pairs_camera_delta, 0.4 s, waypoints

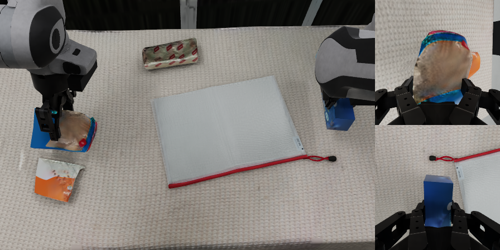R 327 -49 785, 0 42 91, -100 -1 1, 34. L -273 0 804, -5 76 65, -13 64 -76, 68. Camera 824, 0 -41 -91

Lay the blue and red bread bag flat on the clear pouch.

R: grip=-34 | L: position x=+147 y=-22 z=-7 rotation rx=+0.2 ry=-0.1 rz=+0.1 grip=-1
